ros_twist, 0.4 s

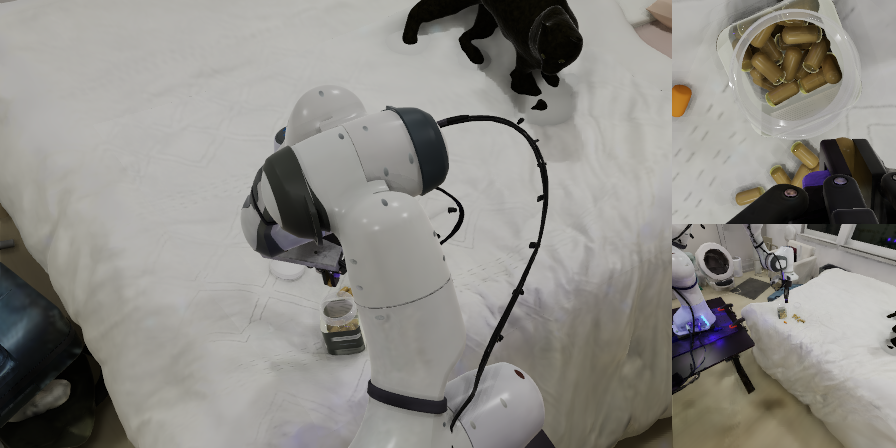R 575 -114 134, -1 -17 -99, 72 68 -12, 9. Camera -607 420 1454, 67 -31 -68, -42 -91 0

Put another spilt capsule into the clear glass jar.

twist: {linear: {x: -0.029, y: 0.009, z: -0.001}, angular: {x: -0.03, y: 0.00, z: 0.07}}
gripper: {position: 0.000}
